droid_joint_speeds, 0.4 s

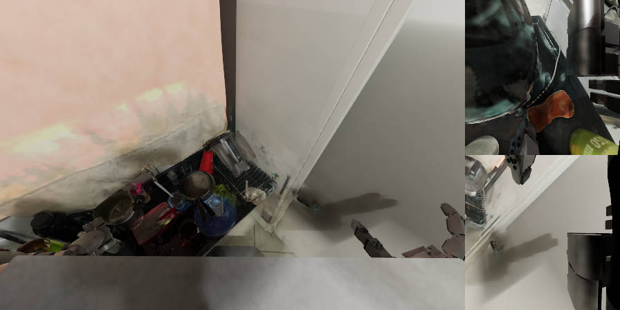R joints 78 -86 29 49 -97 -145 -2, 185 -448 447, 93 1 -37, 0 100 2, 162, tips -100 4 163, -213 -171 119, -193 -198 119, -52 -80 42, -35 -101 42. L joints -98 -71 -99 25 61 -72 58, 90 715 65, -10 -22 -97, -88 48 -2, 139, tips -108 18 158, -183 168 132, -161 191 134, -46 83 41, -29 103 40. Torso joints 176. Base. Camera 36 1 949, 66 1 -75, 1 -100 -1

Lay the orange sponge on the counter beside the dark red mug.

[0.00, 0.03, -0.02, 0.07, -0.04, 0.00, -0.07, 0.00, 0.000, 0.000, 0.000, 0.000, 0.000, 0.000, 0.000, 0.000, 0.000, 0.000, 0.000, 0.000, 0.000, 0.000, 0.000, 0.01, -0.03, -0.10, 0.01, 0.10, 0.02, 0.01, 0.18, 0.000, 0.000, 0.000, 0.000, 0.000, 0.000, 0.000, 0.000, 0.000, 0.000, 0.000, 0.000, 0.000, 0.000, 0.000, -0.011, 0.000, 0.000, 0.000]
